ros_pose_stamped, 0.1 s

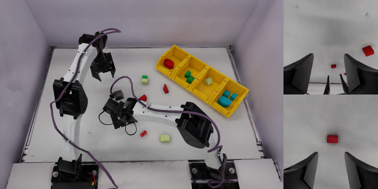R 227 97 55, 41 17 -89, 37 -93 -1, 50. L 440 186 133, 18 -5 -98, 27 -96 9, 60. Camera -149 25 952, 51 -2 -86, -2 -100 1
right_pose: {position: {x: 0.2266, y: 0.0969, z: 0.0552}, orientation: {x: -0.957, y: -0.180, z: -0.225, w: 0.046}}
right_gripper: {position: 0.0496}
left_pose: {position: {x: 0.4400, y: 0.1861, z: 0.1335}, orientation: {x: 0.986, y: 0.140, z: 0.087, w: 0.036}}
left_gripper: {position: 0.0600}

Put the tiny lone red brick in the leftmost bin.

right_pose: {position: {x: 0.2341, y: 0.0971, z: 0.0527}, orientation: {x: -0.954, y: -0.169, z: -0.246, w: 0.036}}
right_gripper: {position: 0.0500}
left_pose: {position: {x: 0.4402, y: 0.1861, z: 0.1339}, orientation: {x: 0.986, y: 0.140, z: 0.087, w: 0.036}}
left_gripper: {position: 0.0596}
